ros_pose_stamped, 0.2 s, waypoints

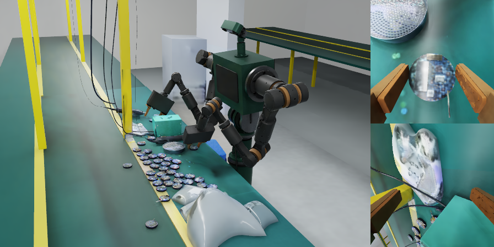R 353 -428 82, 55 0 -83, -83 2 -55, 72. L 256 6 57, 0 -55 -84, -100 0 0, 45. Camera 921 1670 832, -33 -88 -34, -94 35 0
right_pose: {position: {x: 0.3526, y: -0.4280, z: 0.0816}, orientation: {x: -0.671, y: 0.683, z: -0.204, w: 0.206}}
right_gripper: {position: 0.0719}
left_pose: {position: {x: 0.2555, y: 0.0063, z: 0.0573}, orientation: {x: 0.679, y: -0.676, z: 0.203, w: 0.202}}
left_gripper: {position: 0.0445}

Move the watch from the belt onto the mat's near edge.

right_pose: {position: {x: 0.3517, y: -0.4300, z: 0.0817}, orientation: {x: -0.671, y: 0.683, z: -0.204, w: 0.206}}
right_gripper: {position: 0.0709}
left_pose: {position: {x: 0.2534, y: 0.0072, z: 0.0574}, orientation: {x: 0.676, y: -0.678, z: 0.203, w: 0.204}}
left_gripper: {position: 0.0407}
